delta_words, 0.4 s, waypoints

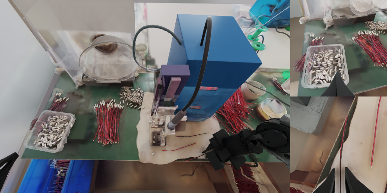R 230 462 20, -38 91 -17, -39 0 92, 14. L -319 332 3, 20 45 87, 97 1 -23, 0. Camera 478, 2 88 47, 100 -2 0

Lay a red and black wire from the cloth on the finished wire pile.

R down 2 tipaway 0 close 14 L right 0
